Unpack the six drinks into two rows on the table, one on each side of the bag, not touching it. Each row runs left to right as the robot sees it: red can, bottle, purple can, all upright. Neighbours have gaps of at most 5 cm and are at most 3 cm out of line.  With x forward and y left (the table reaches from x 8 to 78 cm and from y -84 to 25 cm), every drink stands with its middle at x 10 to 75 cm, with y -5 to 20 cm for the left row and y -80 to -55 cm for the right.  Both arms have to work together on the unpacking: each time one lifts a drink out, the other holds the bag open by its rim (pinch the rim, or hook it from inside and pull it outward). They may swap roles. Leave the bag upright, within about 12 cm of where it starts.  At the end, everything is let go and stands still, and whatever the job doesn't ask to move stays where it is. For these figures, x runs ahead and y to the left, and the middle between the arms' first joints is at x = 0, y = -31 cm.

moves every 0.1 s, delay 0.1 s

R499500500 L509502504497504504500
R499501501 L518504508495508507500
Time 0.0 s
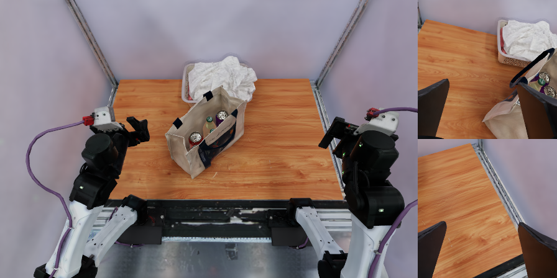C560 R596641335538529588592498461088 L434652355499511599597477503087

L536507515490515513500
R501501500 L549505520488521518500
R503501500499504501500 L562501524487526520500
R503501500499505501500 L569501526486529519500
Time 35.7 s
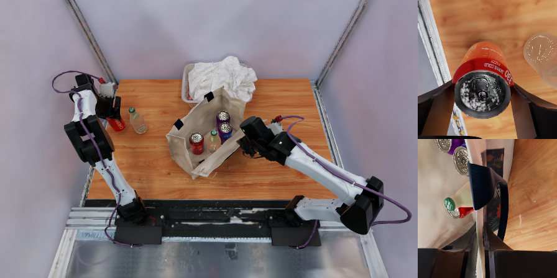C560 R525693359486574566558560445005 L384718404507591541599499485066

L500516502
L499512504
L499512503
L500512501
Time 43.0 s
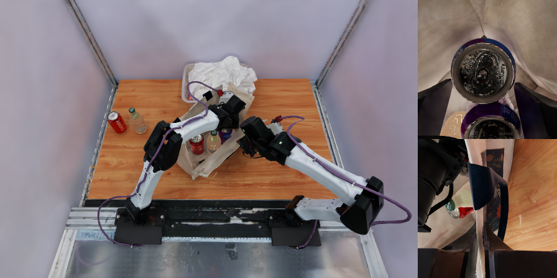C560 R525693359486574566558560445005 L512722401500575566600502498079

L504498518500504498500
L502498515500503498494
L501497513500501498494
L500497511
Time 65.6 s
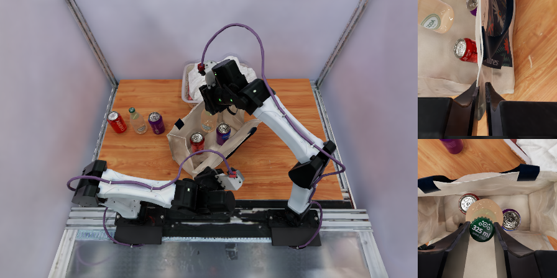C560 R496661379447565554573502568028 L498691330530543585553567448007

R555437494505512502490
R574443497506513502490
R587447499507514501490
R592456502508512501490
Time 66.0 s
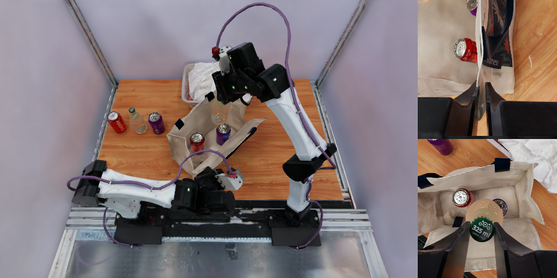C560 R509650381454567559580502560028 L498691330530543585553567448007

R594454499509509502490
R589455501512506503490
R583457502513503504490
R575467506513500504490
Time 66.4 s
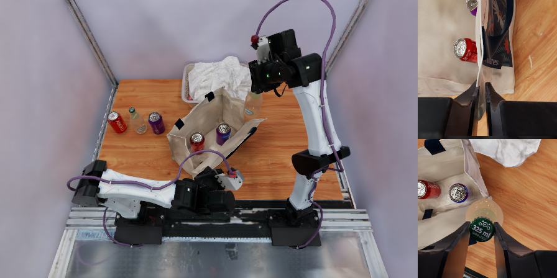C560 R540649390468571563589500545028 L497691330530543585553567448007

R567479511511499503490
R558496515509497502490
R549507520509496502490
R540518525511495502490
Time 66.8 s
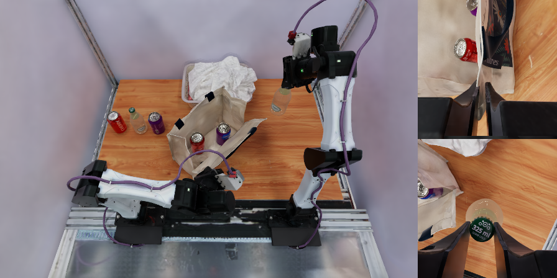C560 R567654396474574562593502536028 L497691330530543585553567448007

R536520527514495502490
R531518528518495501490
R527514529521495501490
R522509529523495500490
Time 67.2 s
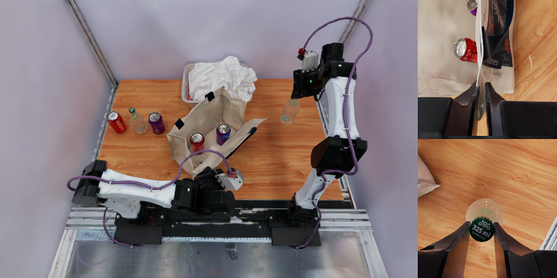C560 R583679403474579555594508533028 L497691330530543585553567448007

R518506529523496500490
R513501527522496500490
R509498525522496500490
R505494523520495500490
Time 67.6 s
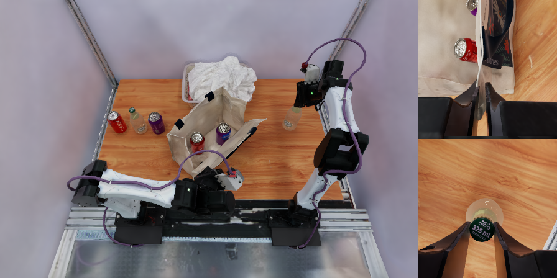C560 R591697407475578558595507532028 L497691330530543585553567448007

R502494520518495500490
R498488518517495500490
R496487517516495500490
R494481514514495500490
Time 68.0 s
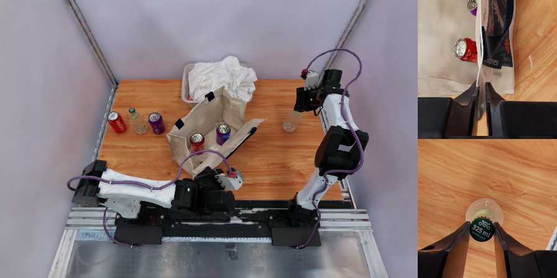C560 R594705410475575562595504532028 L497691330530543585553567448007

R494477512513496501490
R494477507510496501490
R493477506509496501490
R493477505508496501490
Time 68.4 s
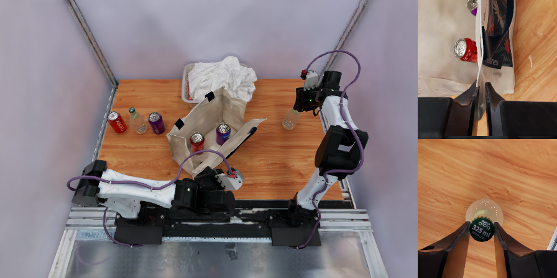C560 R594705412475572565594503533028 L497691330530543585553567448007

R493477505508497501490
R494478505508497501490
R495478504508497500490
R496479504507498500490
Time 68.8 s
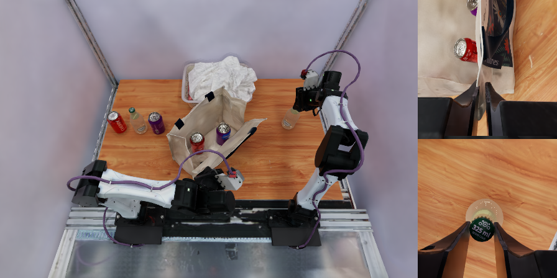C560 R593705412473571566594503535028 L497691330530543585553567448007

R497481502506499499490
R498484501505500499490
R499489501503500499490
R499497501
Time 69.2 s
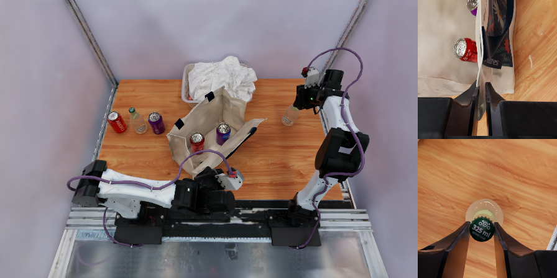C560 R593700413473567569593501536028 L497691330530543585553567448007

R500504501
R500506501
R500506500
R500506500
R500506500
R501505500
R501505500
R501505500
R500505500
R502511495 L501499500
R504518490
R504523489
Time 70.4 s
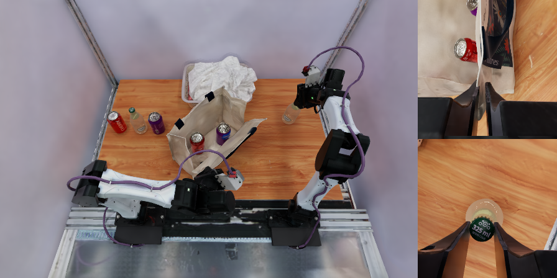C560 R593699413473566570593501536028 L497691330530543585553567448007

R504523489 L501498500
R505509495 L501498500
R506502497 L502497500
R506503495501501499533 L502497499
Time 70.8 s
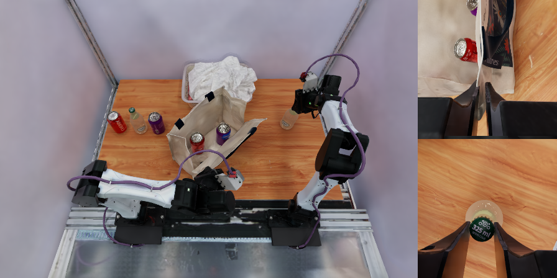C560 R592705411471567569593502537028 L497691330530543585553567448007

R506503494500501499533 L502497499
R506503493499501499531 L502497499
R504507489497501500500 L502497500
R503510487495501501500 L502497500
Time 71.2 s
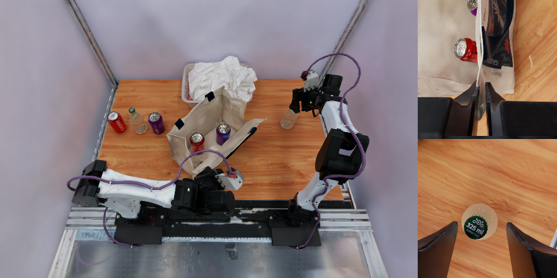C560 R593703413472563572593499537059 L497691330530543585553567448007

R500511488494501501500 L502498500
R499509492495501501500 L502499499
R498508494496500501500
R499506495497500500500
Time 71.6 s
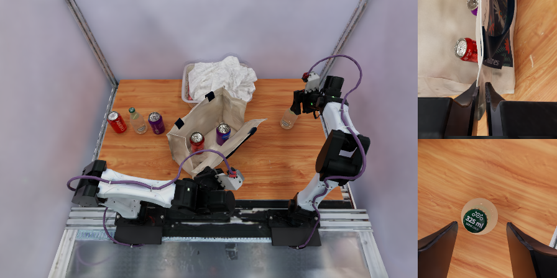C560 R594704411472565571593500536059 L497691330529543586552568448007

R501493492
R503480489
R499462485
R497444484501500499500
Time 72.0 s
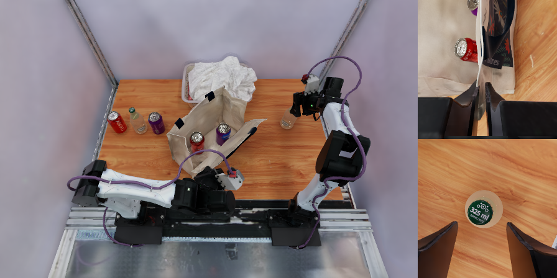C560 R593705407472568568593503537059 L497691330529543586552568448007

R480435483501498499505
R466435481500497498505
R445448475497495498511
R431460471494495498508
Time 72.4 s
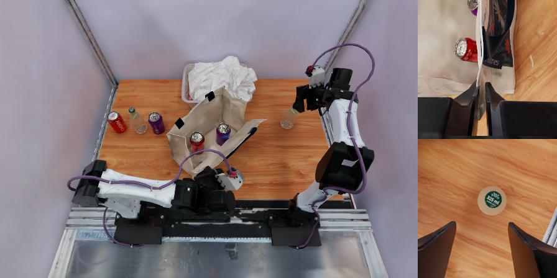C560 R588687402471567569592500539065 L497691330529543586552568448007

R426471469492496498513
R428477469492498497508
R431484470493499496510
R431489471494500495505
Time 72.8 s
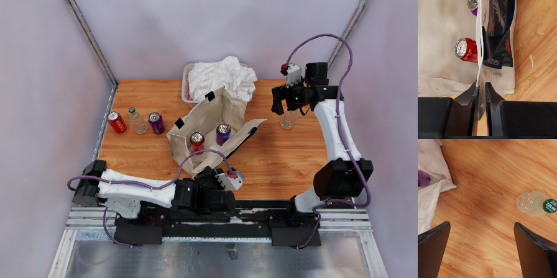C560 R563679392464572560586501550079 L497691330529543586552568448007

R432497473496500494500
R433502475497500493500
R436512481498500493500
R439522486498500493500
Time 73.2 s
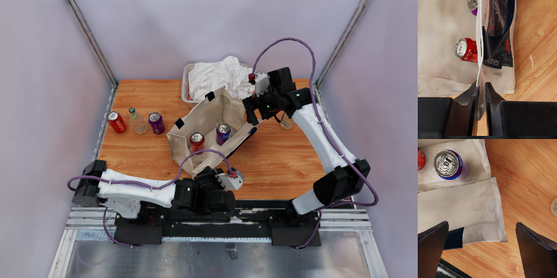C560 R538680380462577551580500560082 L497691330529543586552568448007

R447537500498500494500
R452552513496499494500
R463561526496499496500
R470560533497498498500
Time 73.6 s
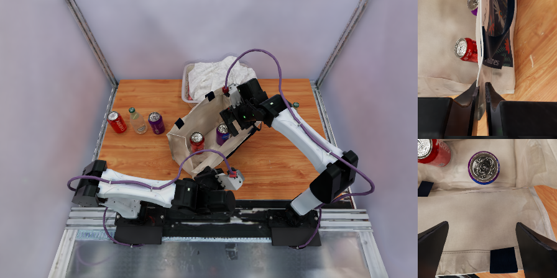C560 R521689374463581544575498566082 L497691330529543586552568448007

R477550533500497500500
R480539531502496502500
R485529528502496503500
R489524525502497503500
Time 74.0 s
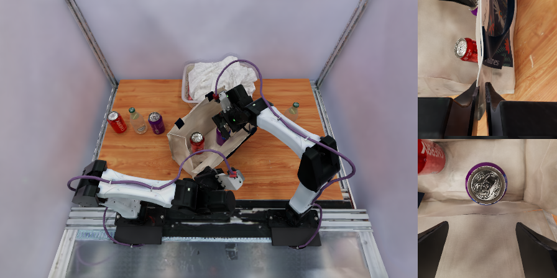C560 R516703380463584540573499568082 L497691330529543586552568448007

R491518519502498502500
R493514513
R494512509
R494511508
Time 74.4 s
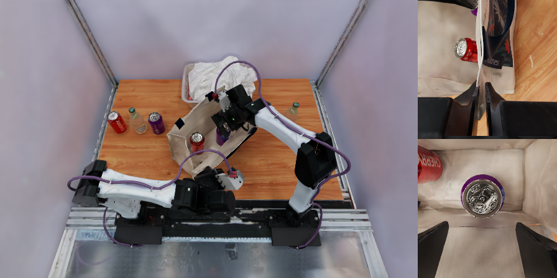C560 R515706383461583540572500570082 L497691330529543586552568448007

R495511508
R496511508
R496510506
R498507504
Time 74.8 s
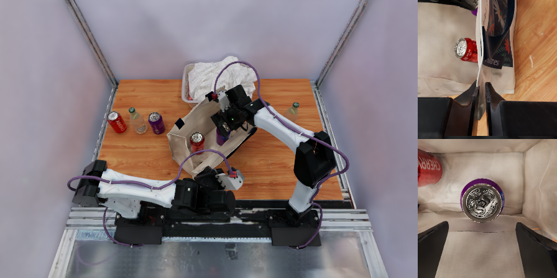C560 R514707384460582540572500570082 L498691330529543586552568448007

R499503503
hold
hold
hold
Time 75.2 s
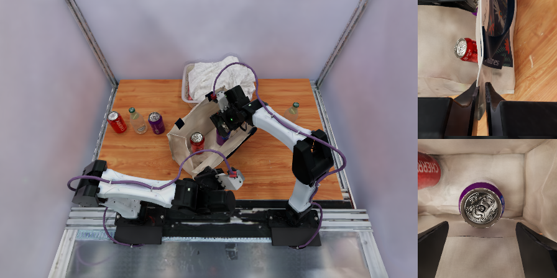C560 R514709385460582540571500570082 L498691330529543586553567448007

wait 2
R501509499
R501518498
R500523498
R498522500
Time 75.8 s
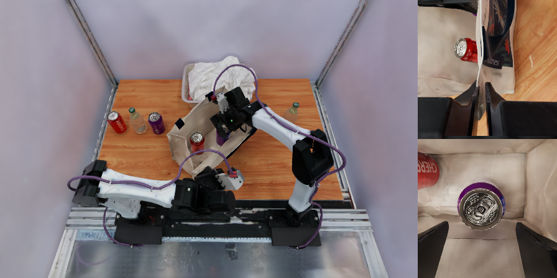C560 R514712385461583540571500570082 L498691330529543586553567448007

R493522507
R489525511
R488526511
R489524510
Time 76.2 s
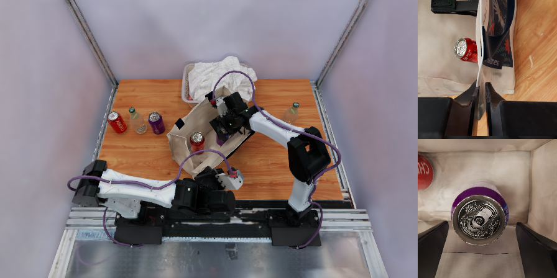C560 R513719386461583540571500570082 L498691330529543585553567448007

R491513506
R494504503
R496499500
R497499499
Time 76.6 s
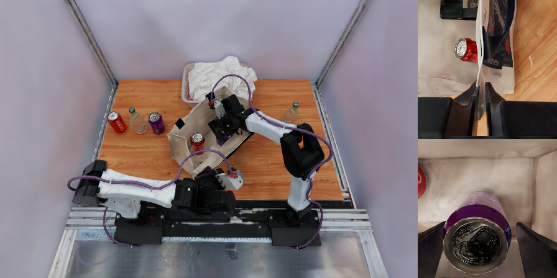C560 R511724388461583540571500570082 L498691330530543585553567448007

R497499499500501501460
R497499498500501500460
R498500498500501500460
R499500499500501500460
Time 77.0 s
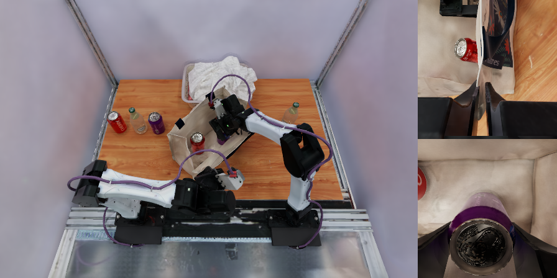C560 R511724388461583540571500570066 L498691330530543585553567448007

R499500499499501500460
R499500499500500500460
R499491499
R499483499
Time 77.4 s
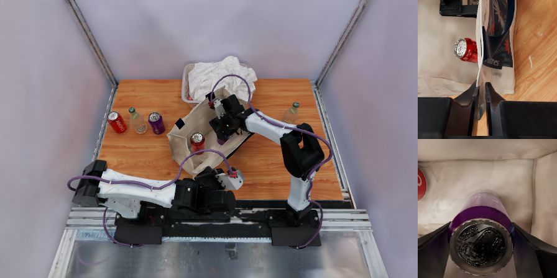C560 R511724388461583541572500569066 L498691330530543585553567448007

R499465499
R499448499
R497422502
R494401508505500504490
R489388511509502507490
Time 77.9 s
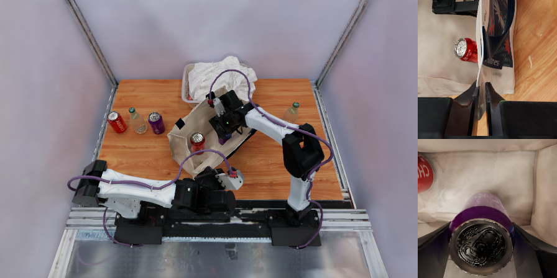C560 R511716387464586536572501570066 L498691330530543585553567448007

R487387508510504508490
R488395502510506508490
R490404500510508509490
R501418498508510507490
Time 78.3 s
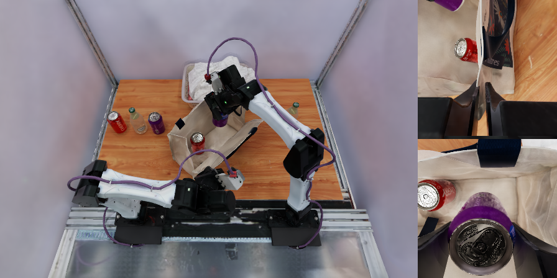C560 R505685391458578546574500567066 L498691330530543585553567448007

R512428497507511506490
R531435495506513504490
R545436492505514503490
R564442491504515501490
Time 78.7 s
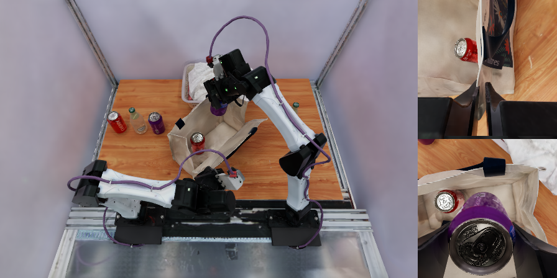C560 R506667389458574553579501561066 L498691330530543585553567448007

R580445493504517500490
R594462495502517498490
R600471492500516497490
R600478490500513496490
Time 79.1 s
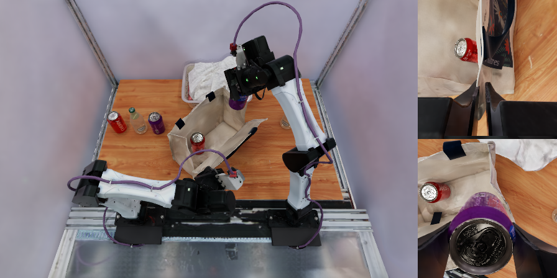C560 R527658390469576556588501547066 L498691330530543585553567448007

R596481488501510497490
R589492490501507496490
R583501493501505496490
R578509500501504496490
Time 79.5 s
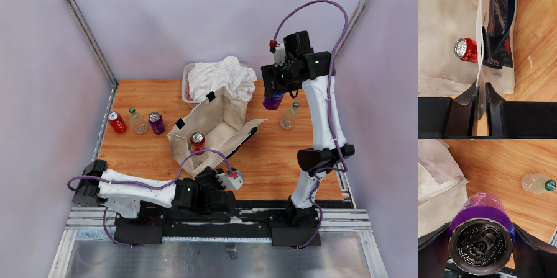C560 R558660391484582554596499530066 L498691330530543585553567448007

R574512507503504496490
R571514515506503496490
R569517519508503496490
R565520523510502496490
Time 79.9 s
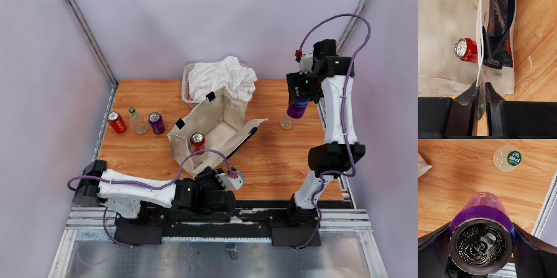C560 R583673391493589546598498519066 L498691330530543585553567448007

R563524528511502496490
R558529535512502497490
R554535542512502499490
R547541547512502501490
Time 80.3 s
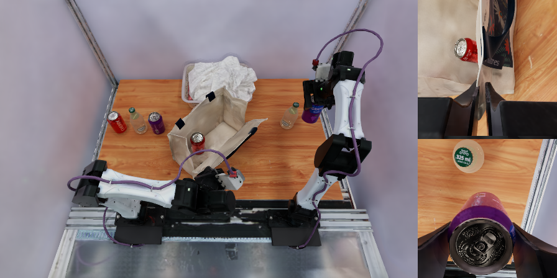C560 R602686395499589546599496511066 L498691330530543585553567448007

R542546547511501502490
R533541543512500502490
R527532539513500502490
R521522534514499502490
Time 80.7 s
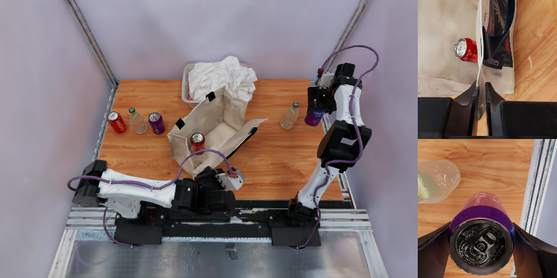C560 R613707405498589546600499505066 L498691330530543585553567448007

R517516530513499501490
R513510524512498501490
R510507519510498500490
R508499515510498500490
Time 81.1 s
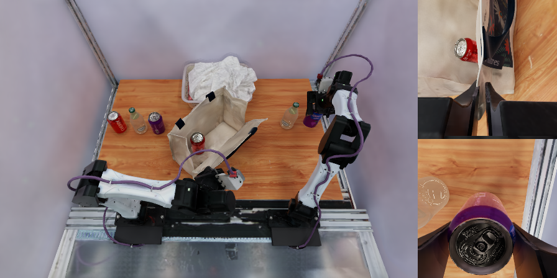C560 R617717410497587549600500505066 L498691330530543585553567448007

R507492513509498500490
R507487512509498500490
R508484511508499500490
R507485510507499500490
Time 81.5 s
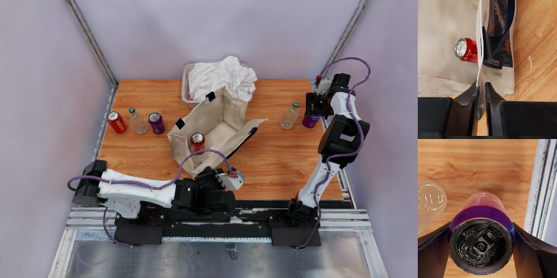C560 R617720411497586551600500505066 L498691330530543585553567448007

R507485508507499500490
R507486508506499500490
R505487507506499499490
R502488506504499499490
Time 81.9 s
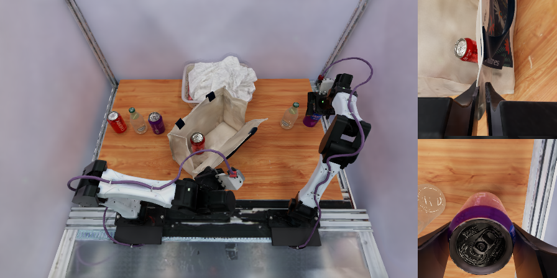C560 R618719411496585553600502504066 L498691330530543585553567448007

R500489506503498499490
R499490504503498499490
R500490504
R500492502
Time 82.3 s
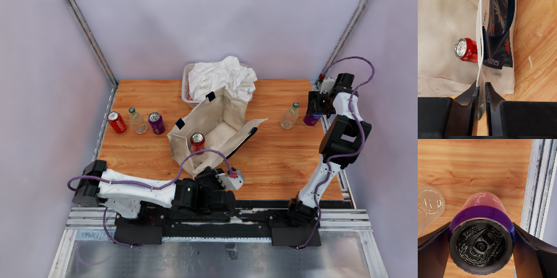C560 R619718413496583555600502506066 L498691330530543585553567448007

R500493501
R500494501
R499495500
R499495500
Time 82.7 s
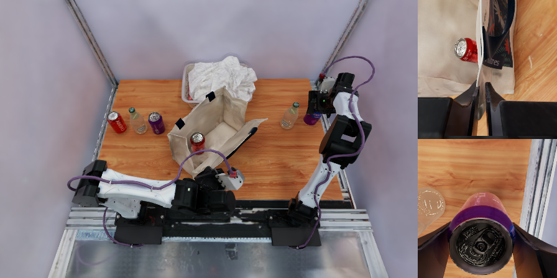C560 R619718413496583556600501506066 L498691330530543585553567448007

R500496500
R499496500
R500496500
R499496500
R500496500
R500496500
R500498500
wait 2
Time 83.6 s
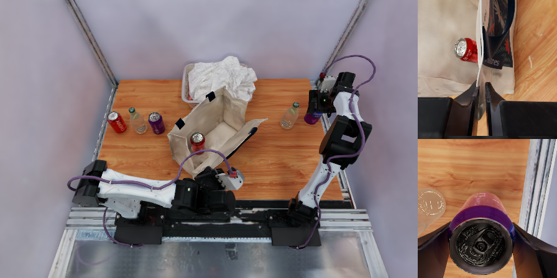C560 R619716413496582556600501506066 L498691330530543585553567448007

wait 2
R498508499
R496516499
R495524499
R495532498
R495535495
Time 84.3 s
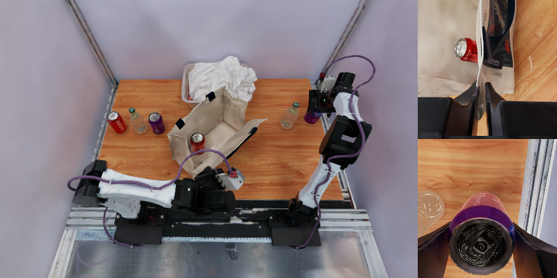C560 R619717414496582558600500506066 L498691330530543585553567448007

R495533496
R497526497
R497522498
R497520496497501501515
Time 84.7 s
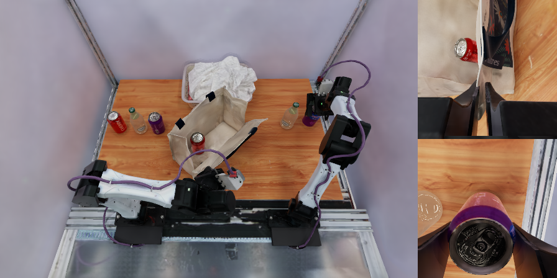C560 R618722414496581558600500507066 L498691330530543585553567448007

R497521495496501501515
R496521494496501501514
R495523491494501502500
R494524489493501502500
